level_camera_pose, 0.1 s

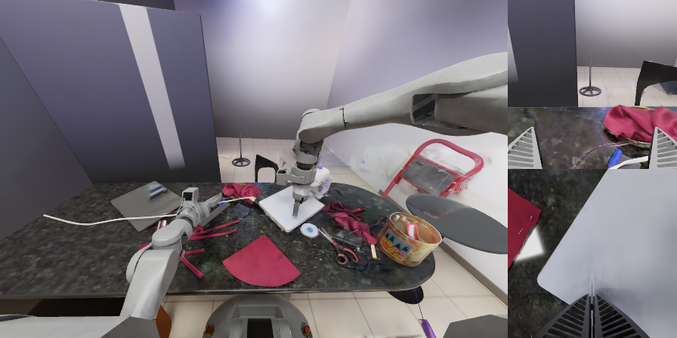R 184 511 491, 1 100 1, 36 -2 93, 2. L -219 477 572, 1 30 95, 100 -1 -1, 119. Base. Camera 614, 0 50 86, 100 0 0
R546628373501600501536498593002 L445619393501530595600499499119 B500500500

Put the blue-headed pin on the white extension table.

R543630374502600501536499593000
